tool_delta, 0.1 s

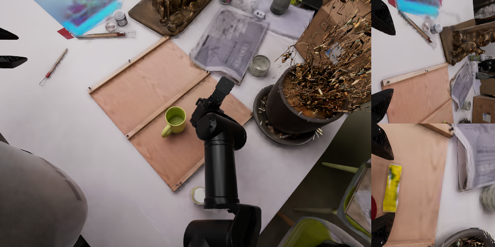R 130 777 334, 30 85 43, 81 1 -59, 92. L -527 544 453, 68 60 42, 51 2 -86, 92. Camera 797, 0 94 33, 100 0 0

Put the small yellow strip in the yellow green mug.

R502499497505497483501
